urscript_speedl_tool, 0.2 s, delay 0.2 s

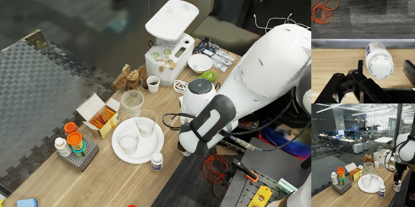R 128 894 472, 1 100 0, -57 1 -82, 61. Camera 978, 0 80 59, 100 0 0

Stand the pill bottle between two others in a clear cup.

speedl(in_tool([-0.001, -0.001, -0.002, 0.00, 0.00, 0.00]), a=5)
rq_move(69)
